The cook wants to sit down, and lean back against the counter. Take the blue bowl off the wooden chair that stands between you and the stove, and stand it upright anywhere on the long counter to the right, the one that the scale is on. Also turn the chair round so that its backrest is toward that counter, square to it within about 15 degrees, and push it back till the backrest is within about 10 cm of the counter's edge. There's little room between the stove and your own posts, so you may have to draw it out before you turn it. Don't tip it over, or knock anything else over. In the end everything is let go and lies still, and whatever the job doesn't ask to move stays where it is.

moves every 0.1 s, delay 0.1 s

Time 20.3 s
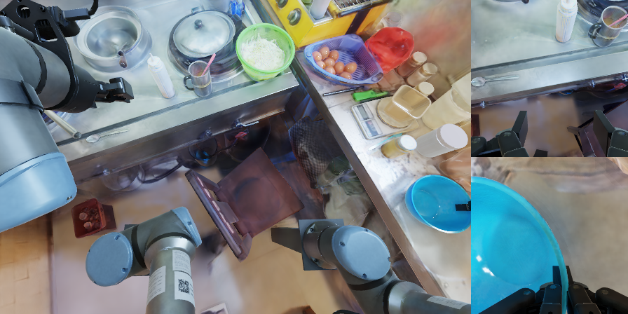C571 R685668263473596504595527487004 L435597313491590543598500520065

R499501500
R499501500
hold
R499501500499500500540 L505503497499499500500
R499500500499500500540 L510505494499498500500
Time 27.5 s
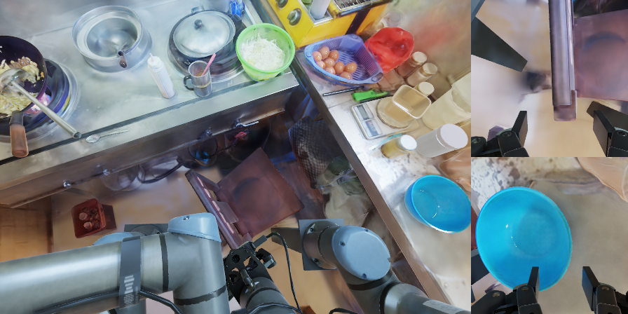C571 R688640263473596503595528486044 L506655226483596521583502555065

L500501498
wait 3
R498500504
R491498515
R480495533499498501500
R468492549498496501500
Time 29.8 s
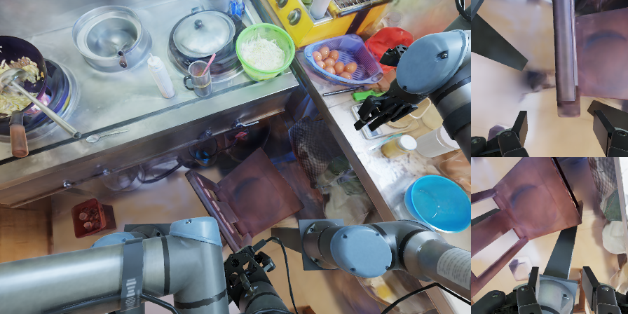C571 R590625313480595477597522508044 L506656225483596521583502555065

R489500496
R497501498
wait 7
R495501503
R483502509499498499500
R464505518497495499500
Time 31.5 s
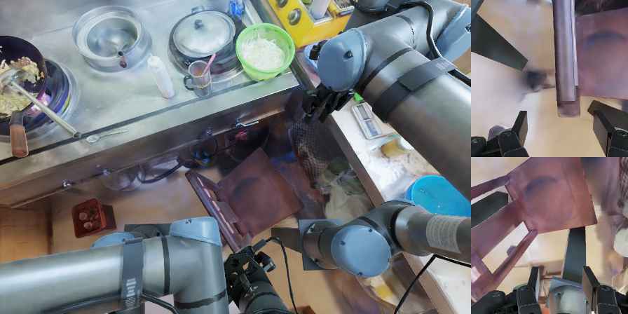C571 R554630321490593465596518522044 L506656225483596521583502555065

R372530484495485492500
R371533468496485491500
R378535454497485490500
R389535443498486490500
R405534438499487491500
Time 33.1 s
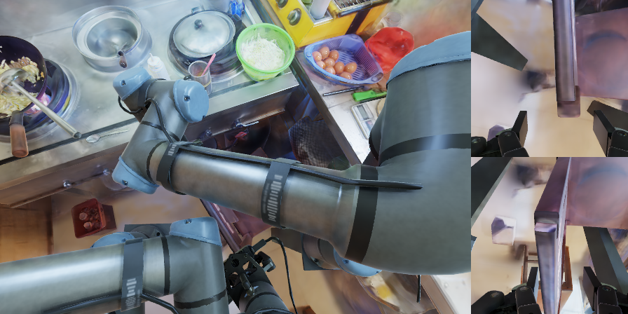C571 R470657287526588461583500555052 L506657225483596521583502555065

R499517497500500500506 L502516501
R499517498 L501516501
R499517499 L500517501
R500516499 L499517500
R500517499 L500517500
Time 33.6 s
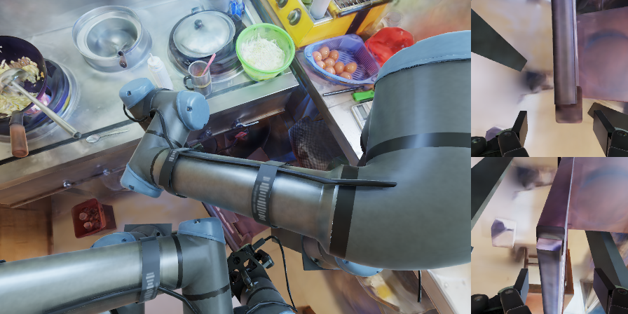C571 R470664287526588461583500555064 L506665226483596522583502556065

R500517499 L500516500
R500517500 L500516500
R500516500 L500516500
R501517500 L500517500
R501517500 L500517500
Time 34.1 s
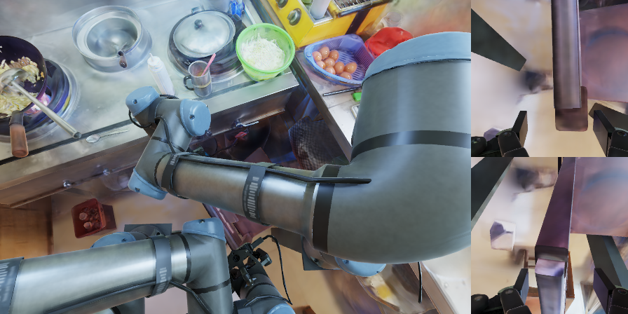C571 R470671287526588461583500555064 L507671226483596522583502556065

R501517500 L499517500
R501514500 L498514499
R502512501 L497512499
R505507503 L496506497
R506504504 L495503496
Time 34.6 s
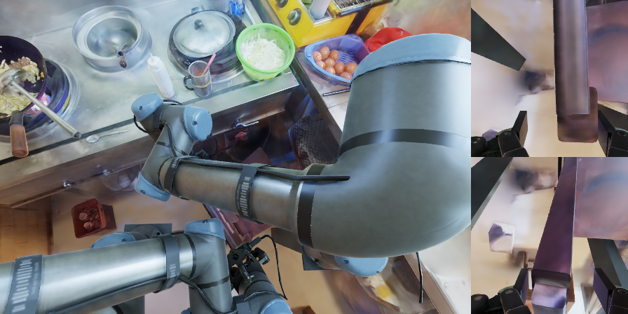C571 R470677287526588461583500555064 L506677225483596522583502556065

R505501505 L492501497499501500500
R502500506500501500500 L492500499498502500500
R501499508501503500500 L490500502496503500500
R500499510501504500500 L490500504496503500500
R500499511501504500500 L488500505495503500500
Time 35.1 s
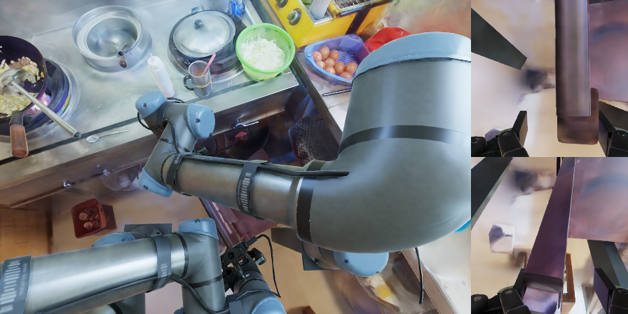C571 R471677289525588460584500554065 L503677225484597520584503554065

R500499511501504500500 L489500505496503500500
R500499511501504500500 L488499504495504500500
R500500510501505500500 L489500504495504500500
R500499511501504501500 L488499505495504500500
R500499511501505501500 L489500505496504500500
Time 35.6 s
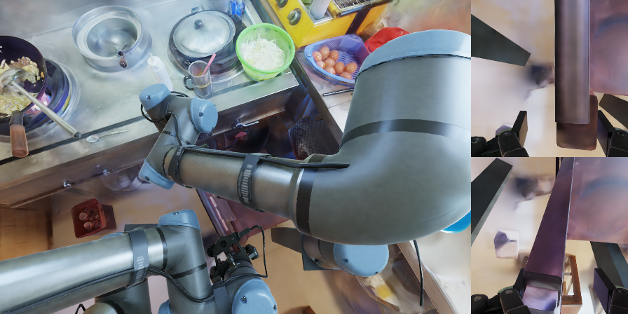C571 R471677293522589460588500548065 L499677228485598513587506549065

R501499511501504500500 L488500505496504500500
R501499511501505500500 L489500505495504500500
R500499511501504500500 L489500505495504500500
R500499511501504500500 L489499505495504500500
R501499511501504500500 L489500505495504500500
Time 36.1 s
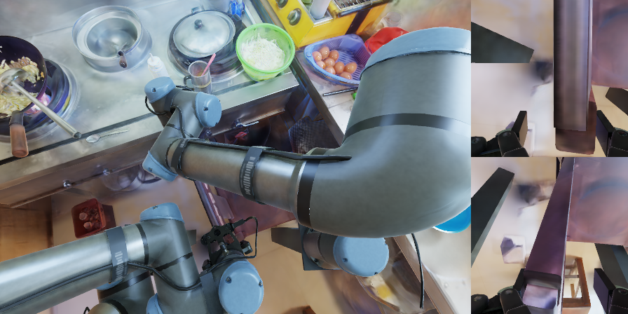C571 R471676298518590460591500542065 L494677230487599508590509543065

R501499511501504500500 L489500505495504501500
R502500511501505500500 L489500506496504501500
R502499511501504500500 L489499506496504501500
R502499511501504500500 L489499506495504500500
R501499510501504500500 L490500506495504500500
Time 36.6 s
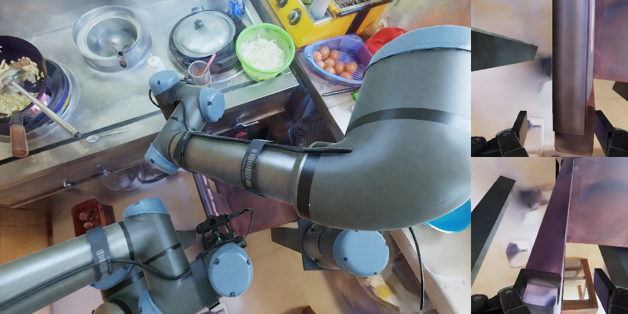C571 R471676302516590460593500536065 L490676233487599502592511537065

R501500507500503500500 L493500503497503500500
R501500507500503500500 L494500503498503501500
R501500507501502500500 L493500503497503501500
R502500508501503500500 L493500504497503501500
R501500507 L493500504498502500500
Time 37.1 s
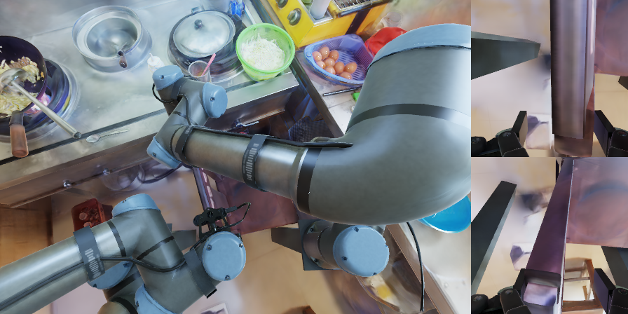C571 R471676305514590460595500532065 L487676235487599497594513531065

R502499506501503501500 L494500503499502501500
R501499506 L494500504
R502499505501503500500 L495500503499502501500
R502499505 L495500503
R502499505 L495500503500502501500
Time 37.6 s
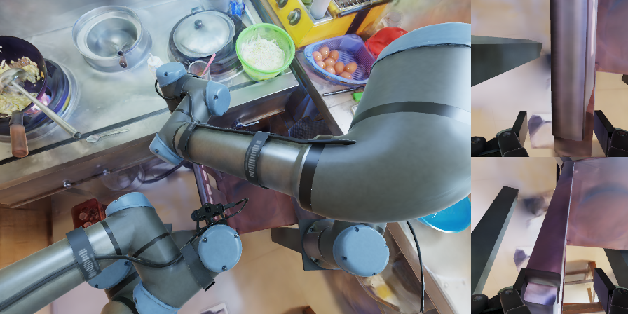C571 R472675308511591460596500528065 L485675237487599496595514528065

R501500505500501500500 L495501502
R501500504 L495501502500502501500
R501500503501502500500 L496501502
R501500503 L496500502
R501500503 L497500501500501501500
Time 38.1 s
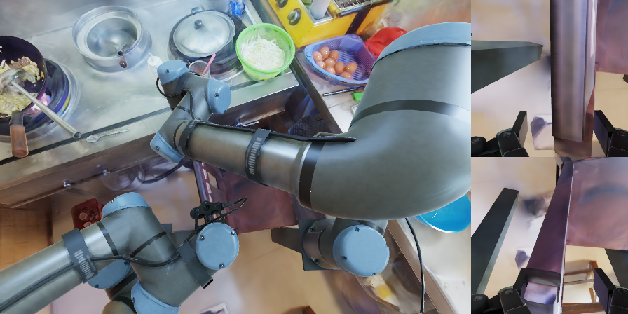C571 R472675309511591460597500526065 L484675238486599496595514526065

R502499503 L497500501
R502499503500501500500 L497500501
R502499504 L497500502499501501500
R501499503 L496500502
R501499503500501500500 L496501502499502501500
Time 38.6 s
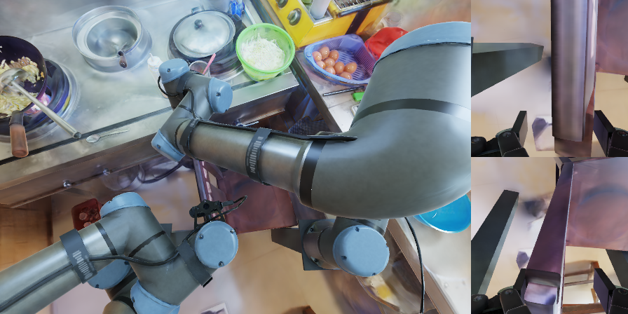C571 R472675310510591460597500525065 L483675239486599496596515525065

R501500503501502500500 L496501501
R501500503 L497501501
R501500504 L496500501500501501500
R501499503 L497500501
R501499502 L497500501
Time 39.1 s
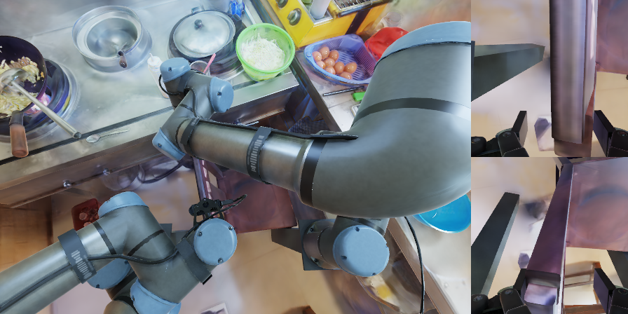C571 R472675311509591461597500523065 L482675240485599496596515523065

hold
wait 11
R497502498 L503502499
R492504496 L508504498
R488505493 L513506497
R487505493 L515505498
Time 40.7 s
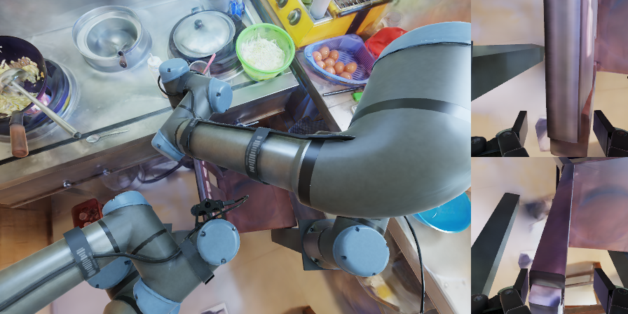C571 R471676310510592461597500523065 L484676239485599496596516523065

R489504494 L514504498
R490504495 L512503499
R492502497 L509502500
R493501498 L507501501
R494500498 L504499500500499500500
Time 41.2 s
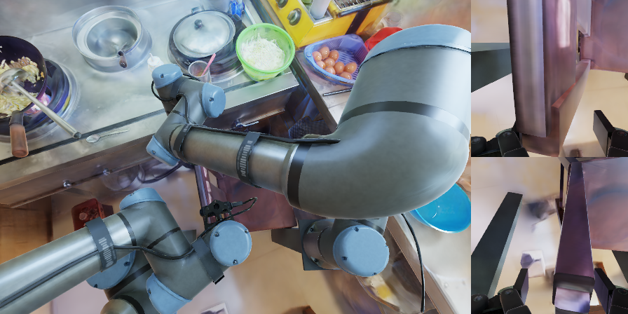C571 R467678308510592461597500523065 L489678239484599496596516523065

R494500497499499500500 L504498500
R493499495499497500500 L503498499501497499500
R491499494499496500500 L503498499501496499500
R489499493499495500500 L503498498501495499500
R490499494499496500500 L502499498500496500500
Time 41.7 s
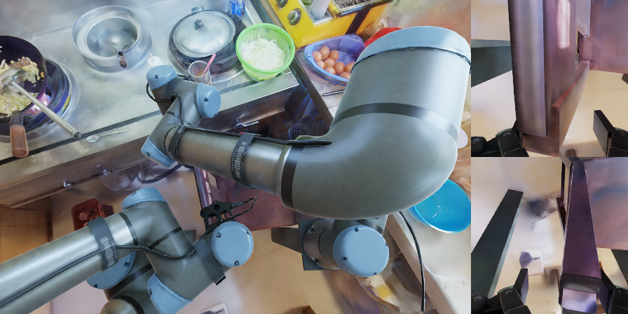C571 R464677307511591460596500526065 L490678238485599496595516527065

R490499493499495500500 L502498498501496500500
R490498493499496500500 L502498499502496500500
R490498492499495500500 L503498499503496501500
R490498493499496500500 L503499499504496501500
R490499493499496500500 L503499499504496501500
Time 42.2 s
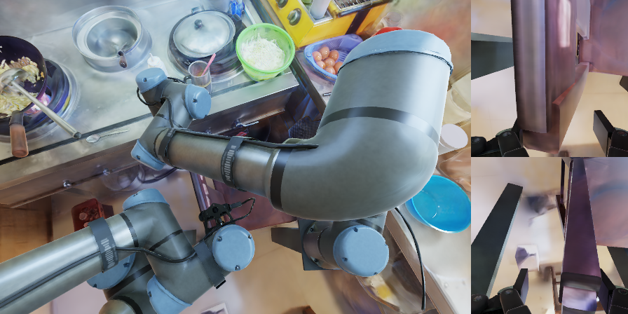C571 R461677304514590460594500533065 L490677237485599497593516533065

R490499493499496500500 L503498499505496501500
R490499492499495500500 L502498499504496501500
R491499492499495500500 L502498499504496501500
R491499492499496500500 L502499499504496501500
R491499492499496500500 L502499499504496502500
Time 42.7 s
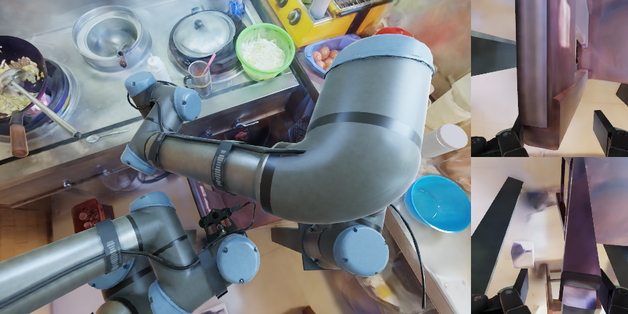C571 R457676301518590460592500539065 L491677237483599502590515540065

R491499492499496500500 L503499499504496502500
R491499492500495500500 L503498499504496501500
R494499494500497500500 L502498499503498500500
R494499495500497500500 L502499500503498500500
R495499495 L502499500503498501500
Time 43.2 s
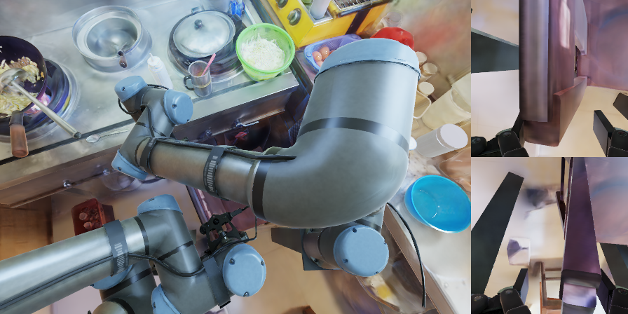C571 R454676298520589460590499544065 L492676236481598507588514546065

R494499494499497500500 L502499500503497501500
R494499494 L502498500502498501500
R494499495499497500500 L502499500502498501500
R494499495 L502499499502498501500
R495499496500497500500 L502499500502498501500
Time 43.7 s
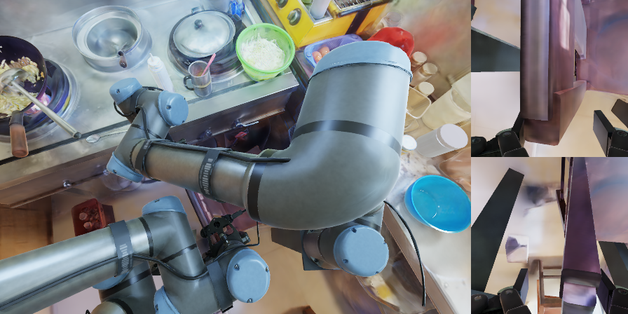C571 R452676296522589460588500547065 L492676236479597509586514550065

R496499496 L501499500502498501500
R496500496500498500500 L501499500
R496500496499498501500 L501499500502499500500
R496500496
R496499497 L502499500502499500500
